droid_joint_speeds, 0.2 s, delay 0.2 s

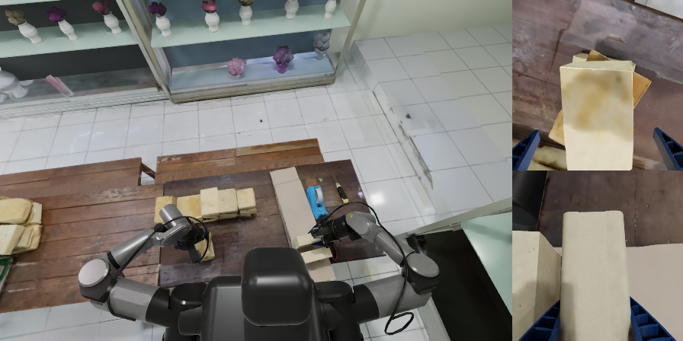R joints -31 -89 51 -102 59 -58 -8, 259 -261 137, -12 55 -82, 98 21 0, 48. L joints -39 88 -42 -127 -88 -81 16, 237 291 191, -16 -7 -98, -43 90 0, 92. Camera 74 8 1259, 45 0 -89, -2 -100 -1

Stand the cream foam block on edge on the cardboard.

[0.00, 0.00, 0.00, -0.01, 0.01, 0.01, 0.00, 0.38, 0.04, -0.09, -0.13, 0.02, -0.20, 0.09, -0.04, 0.00]
